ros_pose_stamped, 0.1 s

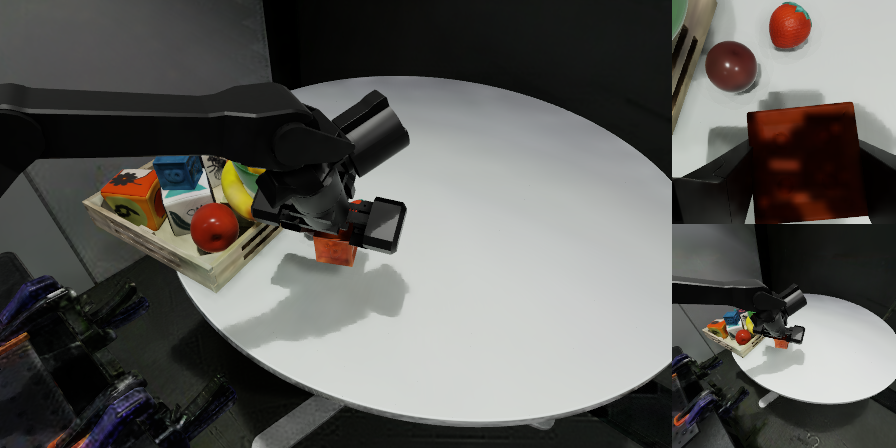R 509 -130 100, 46 22 -86, 40 -92 -2, 46. Camera 205 -414 487, 54 51 -67, 68 -74 -1
pose: {position: {x: 0.5089, y: -0.1301, z: 0.1004}, orientation: {x: -0.945, y: -0.195, z: -0.256, w: 0.063}}
gripper: {position: 0.0456}

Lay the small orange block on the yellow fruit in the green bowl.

pose: {position: {x: 0.5076, y: -0.1005, z: 0.1473}, orientation: {x: -0.936, y: -0.145, z: -0.315, w: 0.059}}
gripper: {position: 0.0388}
